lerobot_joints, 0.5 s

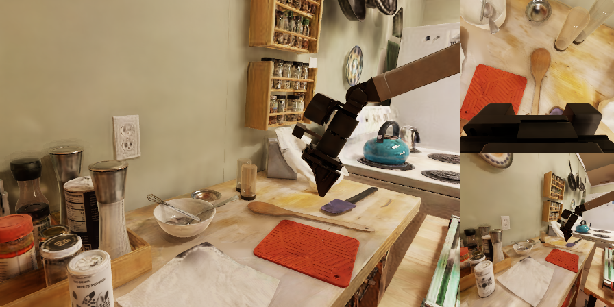R joints 15 96 71 -41 -6 -12, 339 99 84, 35 21 -91, 47 -88 -2, 35. Camera 59 759 336, 66 -71 -23, -73 -68 3
{"j1.pos": 14.7, "j2.pos": 96.3, "j3.pos": 70.5, "j4.pos": -40.8, "j5.pos": -6.1, "j6.pos": -11.8, "grip.pos": 47}

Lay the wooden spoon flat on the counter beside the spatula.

{"j1.pos": 17.7, "j2.pos": 93.6, "j3.pos": 69.2, "j4.pos": -37.2, "j5.pos": -2.1, "j6.pos": -2.4, "grip.pos": 48}
